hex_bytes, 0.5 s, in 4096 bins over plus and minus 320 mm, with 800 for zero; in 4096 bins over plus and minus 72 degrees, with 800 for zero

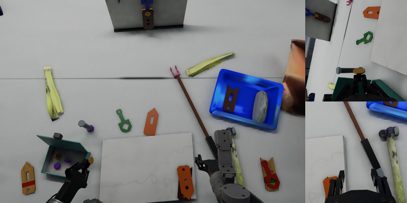R 175 748 36, 2 89 45, 100 -2 0, 56. L -237 731 19, 31 47 82, 30 77 -56, 7. Camera 864, -2 95 30, 100 2 0

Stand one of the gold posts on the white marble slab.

55368078A87284D76C3AD95F83C88F837A68D62FFF
